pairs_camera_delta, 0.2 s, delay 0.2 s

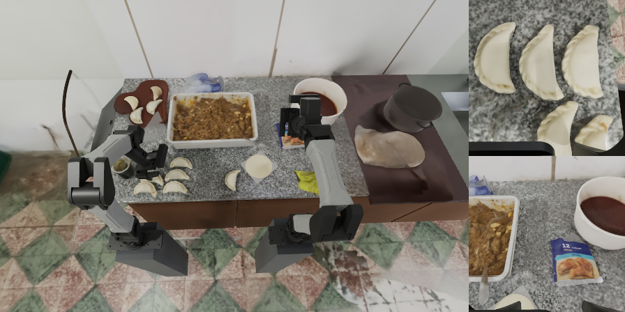R 216 -98 933, -7 -33 94, 100 -3 6, 73. L -355 70 1051, 35 49 80, -6 86 -51, 64. Camera 992, 2 -50 -87

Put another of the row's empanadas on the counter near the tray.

R: position x=+0 y=+0 z=+0 rotation rx=-0.1 ry=+0.0 rz=+0.0 | L: position x=+0 y=+4 z=+4 rotation rx=+0.1 ry=+0.2 rz=+0.4 grip=-5
